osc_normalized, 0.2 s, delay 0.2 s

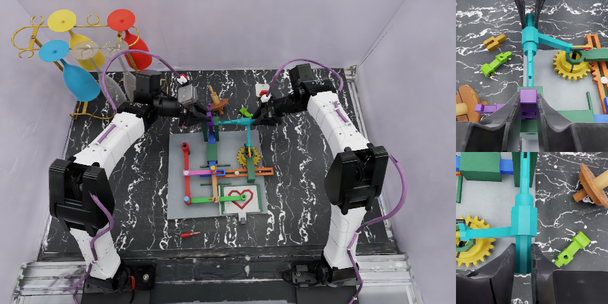R 463 -109 133, 0 87 -50, 100 3 7, 16. L 458 40 174, 4 -97 -23, -100 -3 -4, 16. Camera 73 -3 839, 37 -2 -93, -2 -100 1

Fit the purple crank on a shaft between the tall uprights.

[0.000, 0.000, 0.000, 0.000, 0.000, 0.000, 1.00, 0.000, -0.009, -0.013, -0.003, 0.000, -0.003, 1.00]
